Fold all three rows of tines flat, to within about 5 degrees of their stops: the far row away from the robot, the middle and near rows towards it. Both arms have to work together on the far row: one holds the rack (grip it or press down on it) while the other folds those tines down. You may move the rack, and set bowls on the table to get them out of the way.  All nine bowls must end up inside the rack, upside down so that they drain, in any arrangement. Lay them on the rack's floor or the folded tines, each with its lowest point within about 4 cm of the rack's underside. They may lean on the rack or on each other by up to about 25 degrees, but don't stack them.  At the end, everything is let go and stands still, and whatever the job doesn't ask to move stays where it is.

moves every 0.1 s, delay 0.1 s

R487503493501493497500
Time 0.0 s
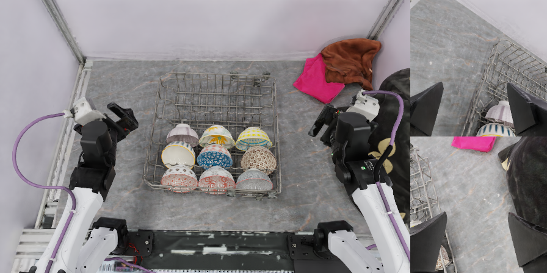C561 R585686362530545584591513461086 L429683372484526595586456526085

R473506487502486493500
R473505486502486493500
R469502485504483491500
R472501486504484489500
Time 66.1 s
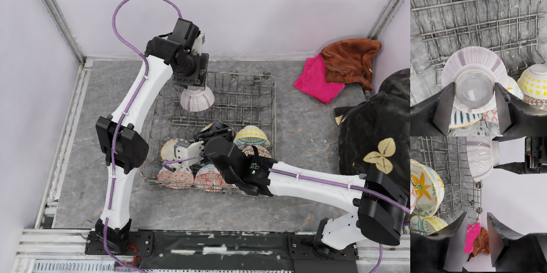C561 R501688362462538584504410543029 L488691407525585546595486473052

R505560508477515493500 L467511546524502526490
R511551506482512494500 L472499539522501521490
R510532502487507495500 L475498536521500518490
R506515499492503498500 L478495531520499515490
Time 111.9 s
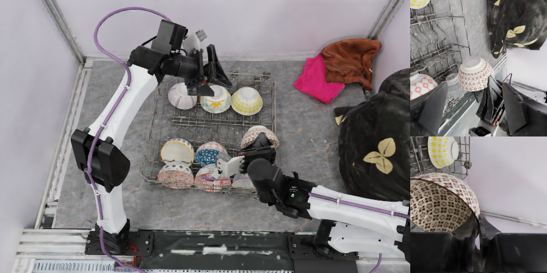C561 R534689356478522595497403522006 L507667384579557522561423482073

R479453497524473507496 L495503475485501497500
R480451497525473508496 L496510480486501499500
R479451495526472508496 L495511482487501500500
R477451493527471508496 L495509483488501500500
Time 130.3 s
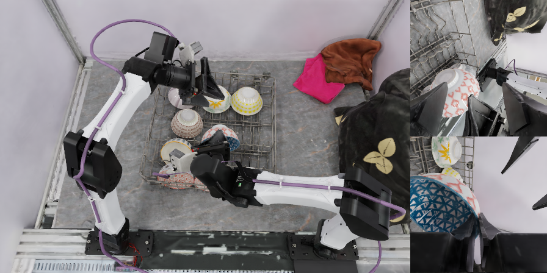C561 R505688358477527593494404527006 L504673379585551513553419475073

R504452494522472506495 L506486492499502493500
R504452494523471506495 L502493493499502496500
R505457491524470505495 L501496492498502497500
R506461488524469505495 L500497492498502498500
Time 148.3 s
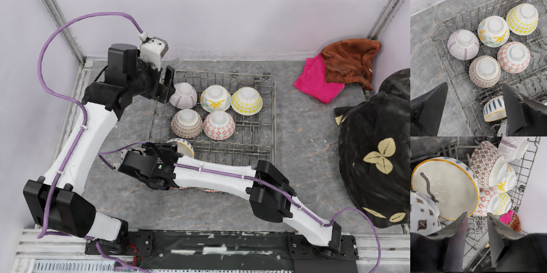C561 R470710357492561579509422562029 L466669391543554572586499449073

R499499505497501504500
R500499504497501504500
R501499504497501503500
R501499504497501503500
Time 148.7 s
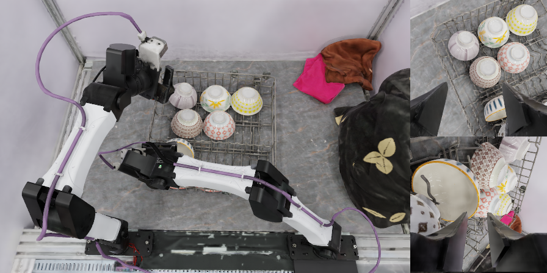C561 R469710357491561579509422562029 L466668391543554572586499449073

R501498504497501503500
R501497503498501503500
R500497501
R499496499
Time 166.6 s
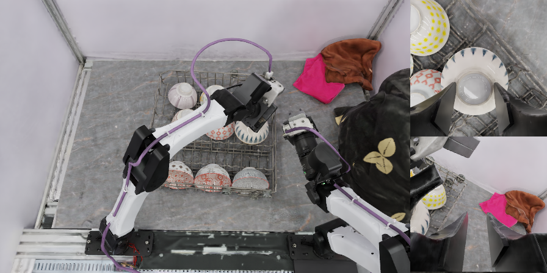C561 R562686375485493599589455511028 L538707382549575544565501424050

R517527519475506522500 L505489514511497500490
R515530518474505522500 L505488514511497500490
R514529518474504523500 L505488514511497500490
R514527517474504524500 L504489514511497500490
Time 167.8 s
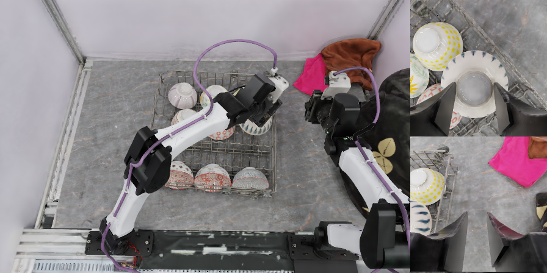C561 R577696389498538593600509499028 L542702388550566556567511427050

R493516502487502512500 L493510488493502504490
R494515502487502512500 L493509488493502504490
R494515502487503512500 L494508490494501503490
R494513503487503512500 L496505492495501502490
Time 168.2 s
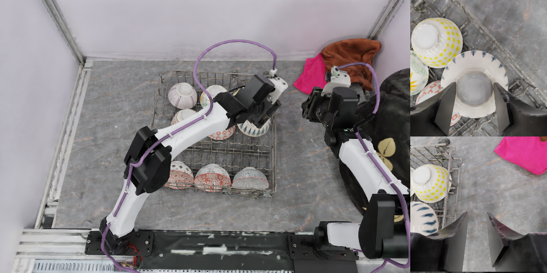C561 R575698390496547588598520494028 L540704387549568554567511426050

R495511502490502510500 L498502495
R496510499492501507500 L500500498
R498509499494501505500 L501497500
R498506500496500503500 L502496501
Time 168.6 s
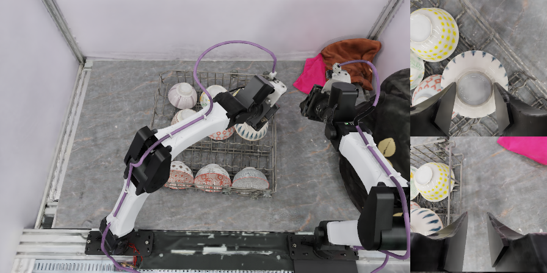C561 R575700390495552585596526490028 L539706385547572551566510425050

R498505501497500503500 L502496502
R499505502497500502500 L502496502
R499504501497499502500 L502496502
R500503501 L502497502
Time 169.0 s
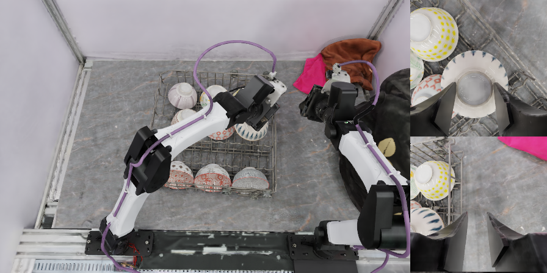C561 R574701390494554584595528489028 L539705385548572551566509425050

L501498501
L501499501
hold
hold
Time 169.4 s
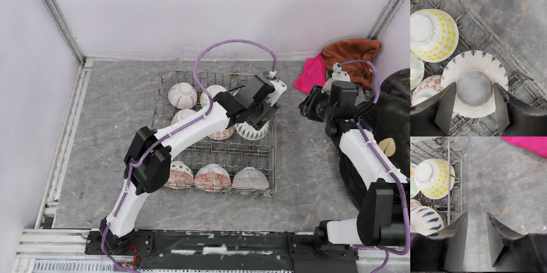C561 R574701390493555583595529489028 L539705385548571551566509425050

hold
R487504507 L500503502502500496490
R474508513 L500506503503501491490
R471509515 L499508503502501490490
R465509518 L497505502502501488490
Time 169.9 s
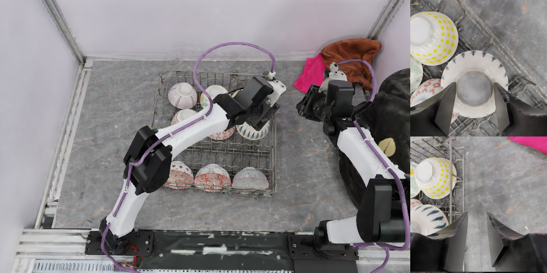C561 R571703391491557581595529490028 L539708386549570552566508426050

R467505521504504499500 L501492504505501484490
R473500522505505499500 L504483503506502484490
R475506523504504498500 L507486501506502485490
R480512523502504498500 L509491501506502486490
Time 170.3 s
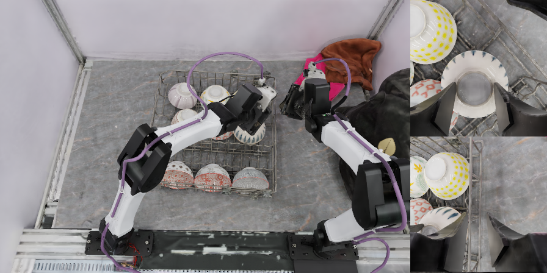C561 R559708396489559580595529491028 L537715387554567552567503426050

R486518523500504498500 L509503498505502488490
R489524521498503497500 L509511495504503490490
R493523518498503497500 L506518494502503492490
R494520516498502497500 L503525493500503494490
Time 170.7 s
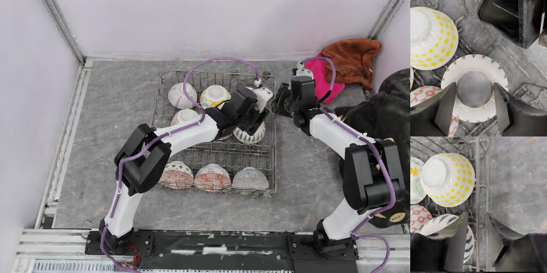C561 R555716401491563577595527489028 L538716388558560555567502426050

R495511512 L501526492499502496490
R496504509 L498526491497502498490
R497498505503502499472 L497525491496502500490
R497495505504502499472 L496524490495501501490
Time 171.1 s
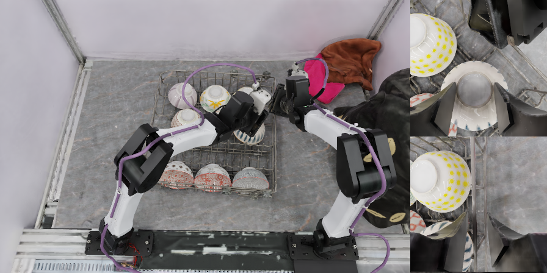C561 R554721404492566575596526487024 L539717388562554557567501426050

R497495505503502499482 L496523490495501502490
R500496504503502498500 L496524490495501502490
R500496504503502498500 L496523490495501502490
R500496504503502498500 L496523490495501502490
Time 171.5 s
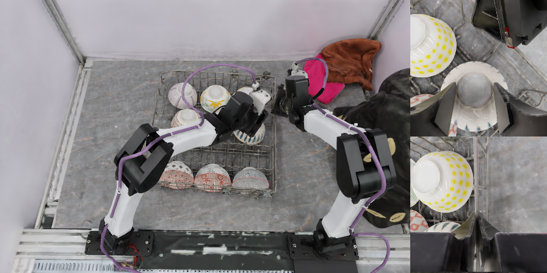C561 R554721404491565575595527488005 L539717389563553557567501425050

R500496504503502498496 L496523490495501502524
R500496504503501499496 L495522490494501503524
R500497504 L495521490494501504524
R500497504 L496513495496501504500
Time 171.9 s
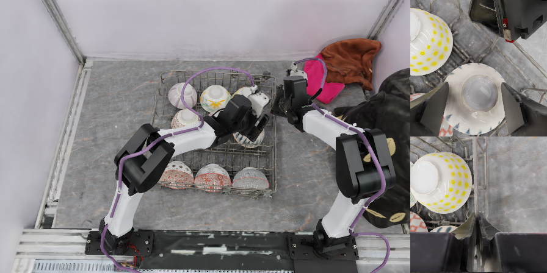C561 R554721404494565576596525486005 L539721387564554555566498425071

R500497504 L497505498499500503500
R500497504 L497504498499500503500
R500497504 L497504498499500503500
R500497504 L497496498499500503500
R500497504 L497489498499500503500
R499497504 L495474498498499503500
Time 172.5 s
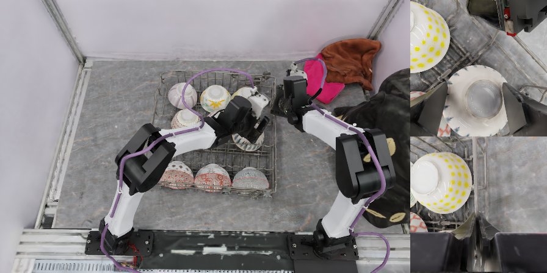C561 R554721404494565576596525486005 L539722386564555554566497425073

R500497504 L494460498497498503500
R500497504 L494460499499497502500
R499497503 L488459498496492503500
R499497503 L483458498494487502500
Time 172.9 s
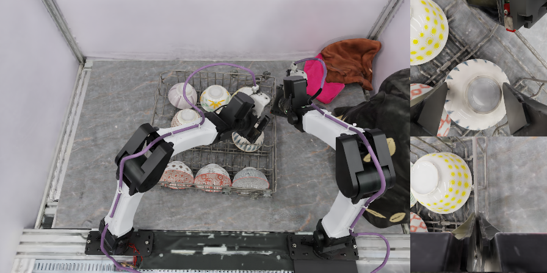C561 R554721404494565576596525486005 L537721385560563550566496425074

R499497503 L478459497490482503500
R500497502 L475460496488479504500
R500497502 L473460497488478504460
R500497501 L471462497487477504460
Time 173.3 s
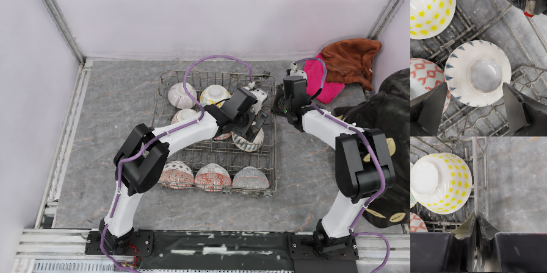C561 R554721405494565576596525487005 L531719382547575547576492435069

R499497501 L469468497486476505460
R499497501 L467473497485475506463
R500497501 L467479496485476507468
R500497501 L467488494483476509484
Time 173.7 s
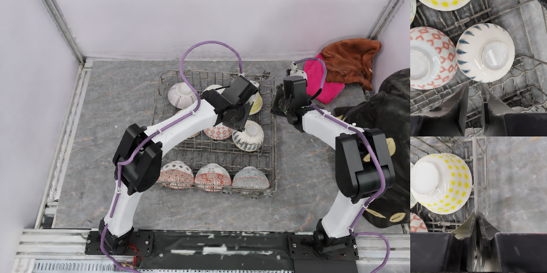C561 R554721405494564576596525487005 L524712380534584542588488453008

R500498501 L468499493482477510500
R499497501 L471503493483478510500
R499497501 L476502495488482508500
R499497501 L483502497492486506500
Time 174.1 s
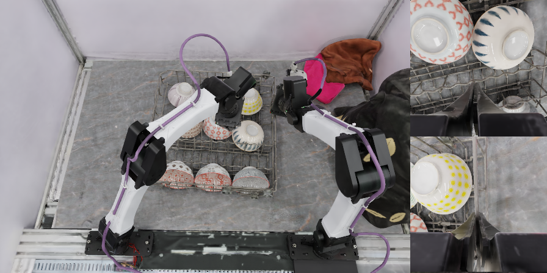C561 R554721405494564576596525487005 L516713378518593531596490474000

R499498501 L490500501496490504500
R500498501 L496499505499492502500
R499498501 L498500507500493501500
R499498501 L498500508501494501500
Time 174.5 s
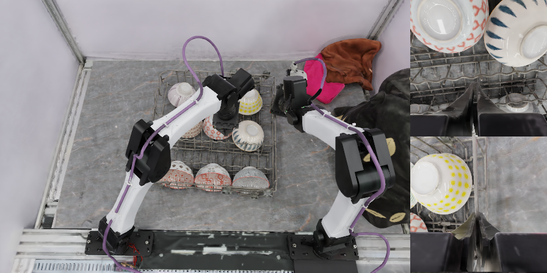C561 R554721405494564576596525487005 L513717376510597523598494483000

R499498501 L498499509501494500500
R499498501 L499497510502495500500
R500498501 L500494510503496499500
R499498501 L501492510504497499500
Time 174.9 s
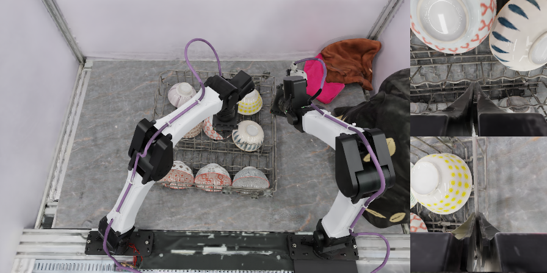C561 R554721405494564576596525487005 L512720375507598520599495487000

R500498501 L502490510504498498500
R499498501 L501490510505498498500
R499498501 L502490511505499498500
R499498500 L501490510505499498500
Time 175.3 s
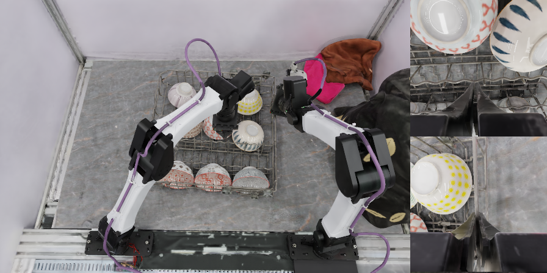C561 R554721405494564576596525487005 L512720375507598520599496488000

R500498501 L501490510504499498500
R500498501 L501492509504499499500
R499498500 L502493507504499499500
R499498500 L501497503
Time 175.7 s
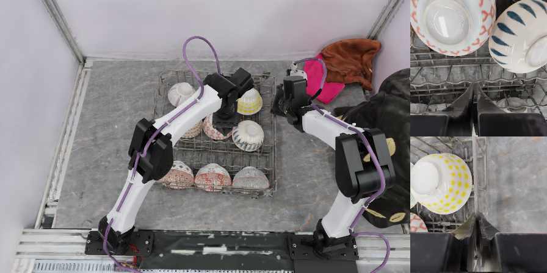C561 R554721405494564576596525487005 L512718378508597522599494489000

R499498501
hold
hold
R499498500
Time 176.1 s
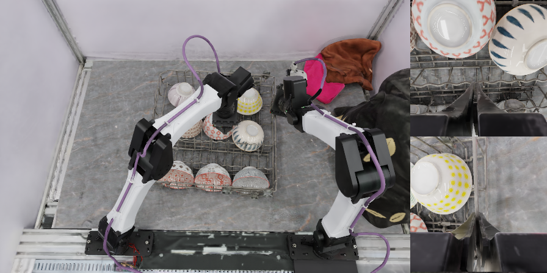C561 R554721405494564576596525487005 L512717378508597524599495489000

R499498500 L501500498
L500500498
L500500498
L499500498
L499500498
L499500498
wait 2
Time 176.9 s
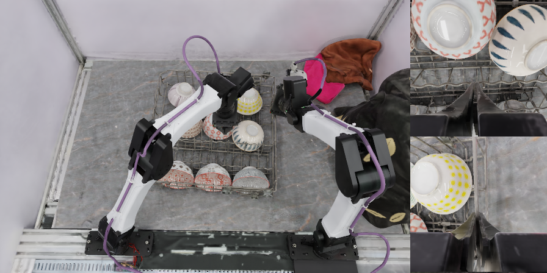C561 R554721405494564576596525487005 L512718378508597524599495490000

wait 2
L500513498498501502500
L501528496496502504500
L501530496495502504500
L501539497494502505500
L501548497492502507500
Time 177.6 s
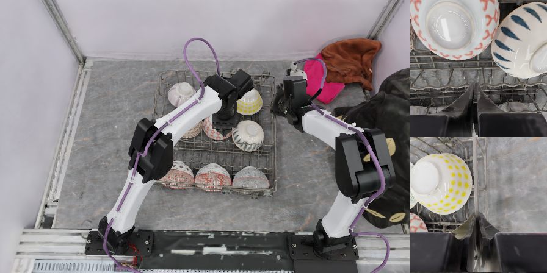C561 R554721405494564576596525487005 L511720378506597522599496490000

L501545497493502506500
L500536496493502506500
L500523482491503504500
L499516468487504504500
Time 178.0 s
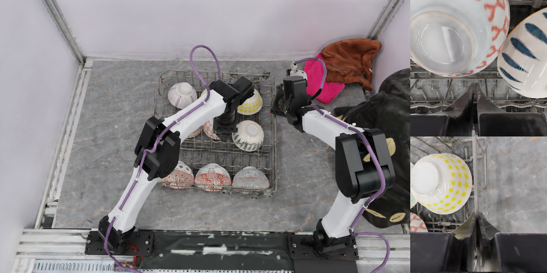C561 R554721405494564576596525487005 L511730378502598518599500490000

L499515463486504504500
L496513453482504505500
L493511439476505507500
L492510437475505507500
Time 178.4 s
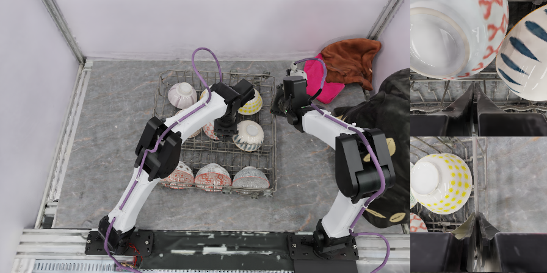C561 R554721405494564576596525487005 L512731377502599517599500489000

L492510434474505508500
L491510430473505508500
L490512429474505509500
L490512429474505509500
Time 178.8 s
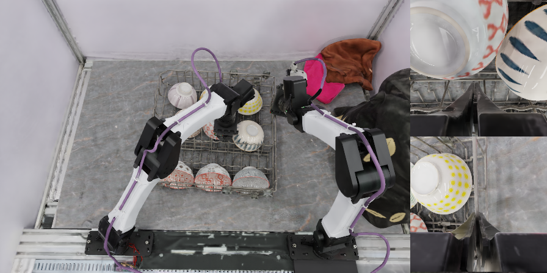C561 R554721405494564576596525487005 L512731376503598518599499489000

L489513429474505509500
L488517428476506509500
L489517430476506509500
L487520429478506510500
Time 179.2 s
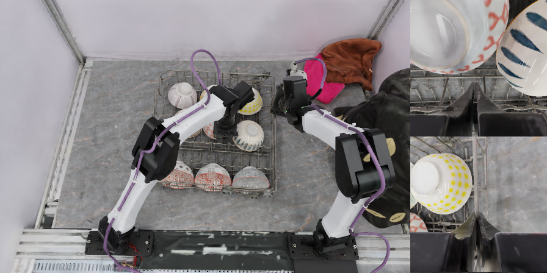C561 R554721405494564576596525487005 L512731374504598518599498489000

L486522430480506511500
L486522432480506510500
L485523434482505511500
L485524437483505511500
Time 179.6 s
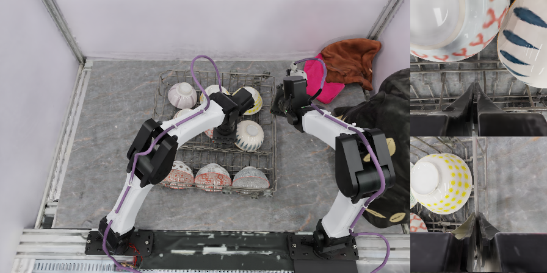C561 R554721405494564576596525487005 L511732370504598519599498488000

L484525438485505510500
L483527439488505510500
L482528441490505510500
L480529444492505511500
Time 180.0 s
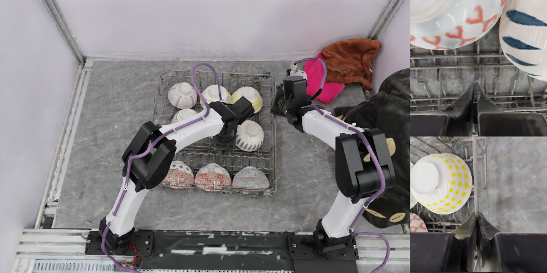C561 R554721405494564576596525487005 L511734366505597525599498487000

L479530445493505511500
L478530445493505512500
L477531444493506512500
L478529447490505512500
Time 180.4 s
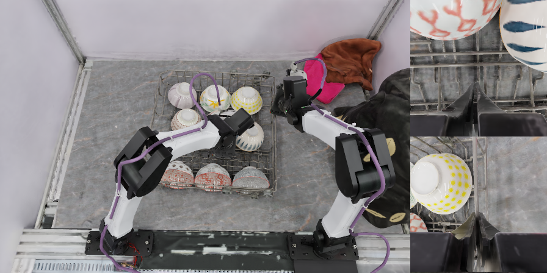C561 R554721405494564576596525487005 L511736364507592537599498488000

L478528448487505513500
L483521462488504511500
L487514475492502509500
L490511481493502507500
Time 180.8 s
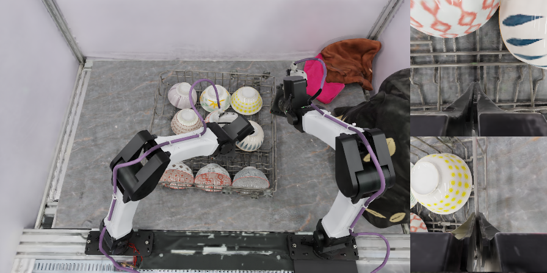C561 R554721405494564576596525487005 L511736364507589544599498488000

L493504494494501506500
L496497506494500504500
L499491514495500503500
L500483511493500503500
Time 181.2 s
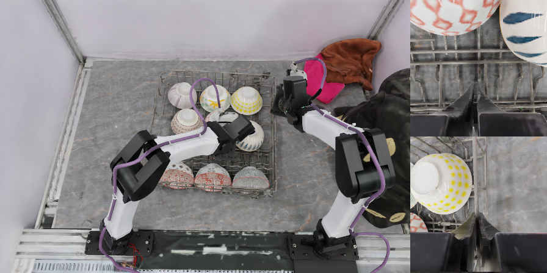C561 R554721405494564576596525487005 L511734364506590543599499488000

L498479507492500503500
L496487495486501504500
L495496487481502503500
L494506483479502504500
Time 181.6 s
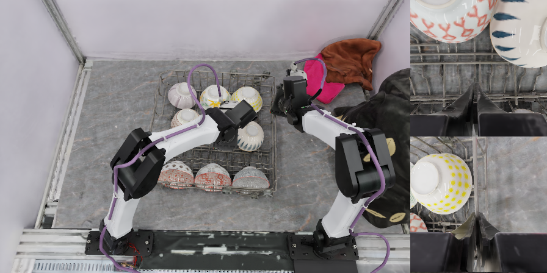C561 R554721405494564576596525487005 L512725367507591540599496490000

L493513484481502504500
L494512484481501504500
L496509484482501502500
L498506486482501501500
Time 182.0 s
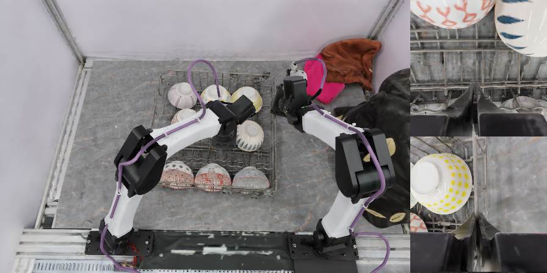C561 R554721405494564576596525487005 L511726364506596526599497490000

L498507488483501501500
L498507490487501502500
L498508493490501502500
L498508494493501502500
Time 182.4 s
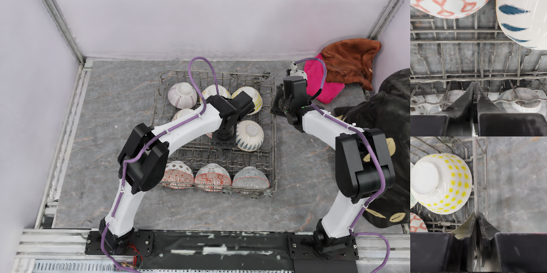C561 R554721405494564576596525487005 L511725361506599516599495491000

L499507497495501501500
L500507499496501501500
L499507500496501501500
L499505501497501501500
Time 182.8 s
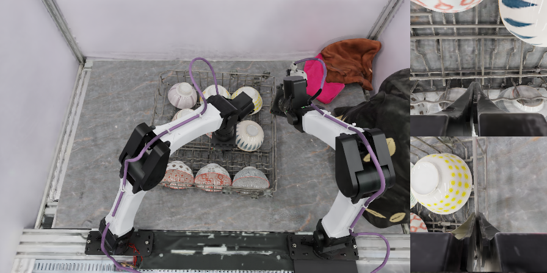C561 R554721405494564576596525487005 L511727360506599512599495491000

L499502500
hold
hold
L501498500
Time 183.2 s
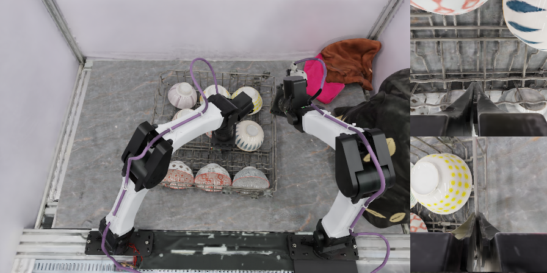C561 R554721405494564576596525487005 L510728360505599510599496491000

hold
L501498501
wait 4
L501503499500500501500
L502508498499501502500
L501510496499501502500
L500514495498501503500
L499518492497501504500
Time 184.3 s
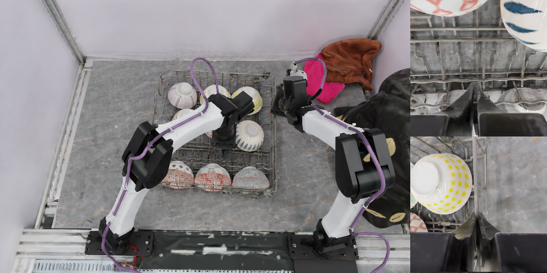C561 R554721405494564576596525487005 L510728361505599510599496490000

L498522489496502505500
L499520489496502505500
L498517490497502504500
L498513492497501503500
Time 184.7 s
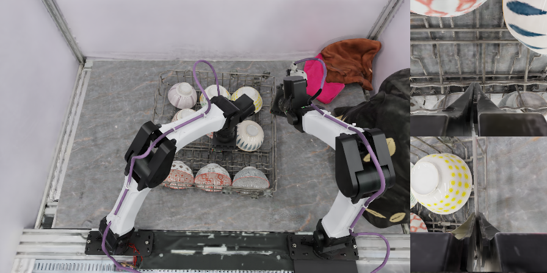C561 R554721405494564576596525487005 L511731359503600508599498490000

L497511494498501503500
L494517495498500504500
L491524496498500506500
L491530494497500507500
L490535493496500508500
L489540491495501510500
L487546490494501511500
L486551489494501512500
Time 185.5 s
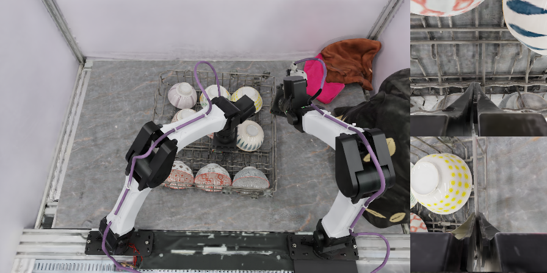C561 R554721405494564576596525487005 L511732359502600507599498489000

L486554489494501513500
L486554491495501512500
L485554492495501512500
L485551493496501511500
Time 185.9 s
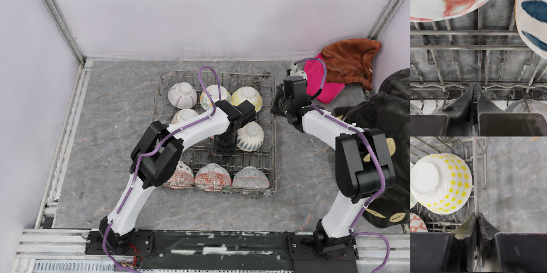C561 R554721405494564576596525487005 L510737357498600503599502489000

L485548494497501511500
L485545494497501511500
L485545494497501511500
L487539494498501509500
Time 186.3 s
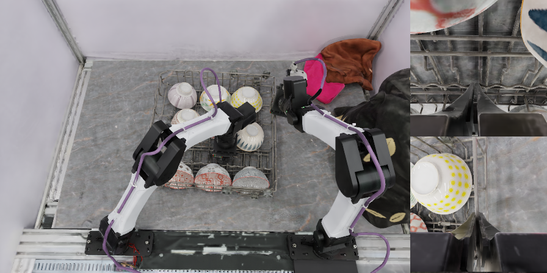C561 R554721405494564576596525487005 L510739357497600502599503489000

L490533495498500508500
L494520496499501505500
L498508497500501502500
L500491499503500499500
L502475501505500495500
L502453505509499491500
L503433508513499487500
L502441506512499488500
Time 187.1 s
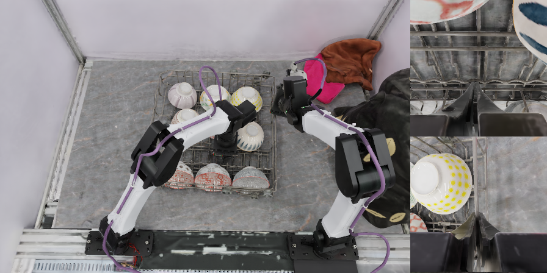C561 R554721405494564576596525487005 L511734358500600505599500489000

L499462502508499493500
L496489499
L494507497
L494509497
